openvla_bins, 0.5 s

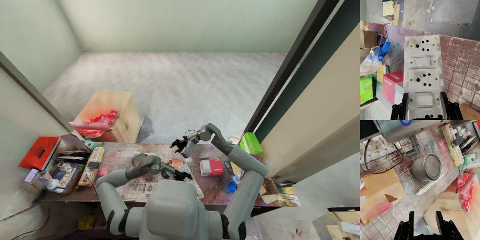R -39 194 959, -73 47 50, -62 -75 -20, 38. L 46 388 920, 69 54 48, -72 57 39, 56. Camera 1102, -1 -65 -76

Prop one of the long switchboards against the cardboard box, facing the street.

174 129 65 197 96 55 138 95 92 114 194 171 195 156
